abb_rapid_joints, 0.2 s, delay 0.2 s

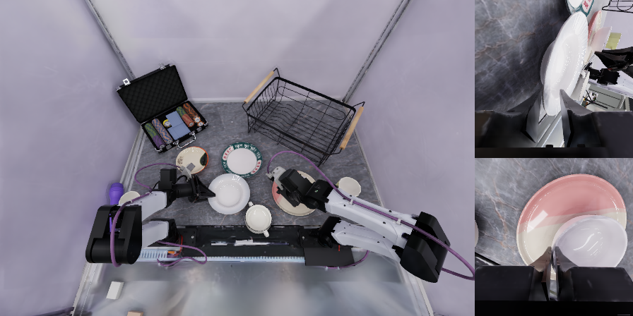R joints 48 59 32 -37 12 -2, 158 -177 55, 42 18 -89, 70 -69 20, 6. L joints -1 70 11 1 53 -31, 167 153 39, 30 -81 -51, 6 -51 86, 26. Camera -110 15 851, 49 3 -87, 1 -100 -3
T_ROB_R: MoveAbsJ [48.3,59.3,31.6,-37.4,11.7,-1.9], vmax, fine, tool0;
T_ROB_R: g_MoveTo 5.6;
T_ROB_L: MoveAbsJ [-1.0,70.0,11.5,0.6,52.9,-31.0], vmax, fine, tool0;
T_ROB_L: g_MoveTo 26.3;

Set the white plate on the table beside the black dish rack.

T_ROB_R: MoveAbsJ [48.6,59.5,30.7,-37.3,10.1,-2.6], vmax, fine, tool0;
T_ROB_R: g_MoveTo 0.0;
T_ROB_L: MoveAbsJ [-0.8,70.0,11.4,0.7,53.3,-30.9], vmax, fine, tool0;
T_ROB_L: g_MoveTo 0.0;
